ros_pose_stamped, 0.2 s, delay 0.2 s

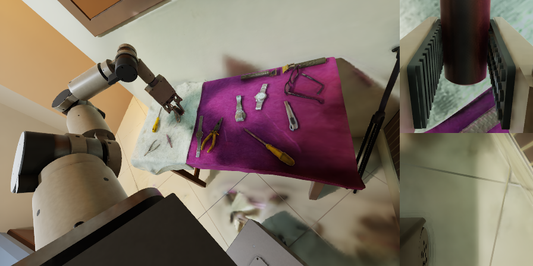R 335 -337 -271, 34 -2 -94, -1 -100 2, 76. L 439 624 66, 0 0 -100, 100 -9 0, 20. Base. Head 49 69. Camera 327 41 579, 12 62 -77, 62 -65 -43
right_pose: {position: {x: 0.3348, y: -0.3370, z: -0.2709}, orientation: {x: 0.985, y: -0.002, z: 0.172, w: 0.011}}
right_gripper: {position: 0.0756}
left_pose: {position: {x: 0.4388, y: 0.6243, z: 0.0664}, orientation: {x: -0.737, y: -0.676, z: 0.002, w: 0.000}}
left_gripper: {position: 0.0195}
base: {forward: 0.0000, left: 0.0000, turn_left: 0.000}
head: {pan: 0.863, tilt: 1.206}

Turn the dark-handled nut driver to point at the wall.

right_pose: {position: {x: 0.3348, y: -0.3371, z: -0.2709}, orientation: {x: 0.985, y: -0.002, z: 0.172, w: 0.012}}
left_pose: {position: {x: 0.4239, y: 0.6360, z: 0.0674}, orientation: {x: -0.791, y: -0.611, z: 0.002, w: 0.001}}
left_gripper: {position: 0.0000}
base: {forward: 0.0000, left: 0.0000, turn_left: -0.001}
